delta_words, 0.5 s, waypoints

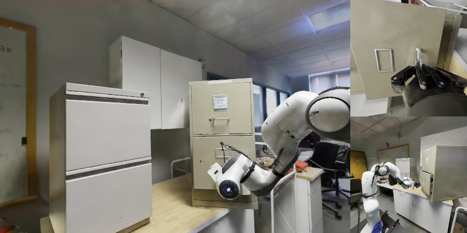R 271 307 964, 22 16 96, -2 99 -16, 11. Camera 526, 0 -3 100, 100 3 0

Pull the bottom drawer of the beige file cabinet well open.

R left 17 down 2 near 112 tipnear 1 ccw 1 close 11
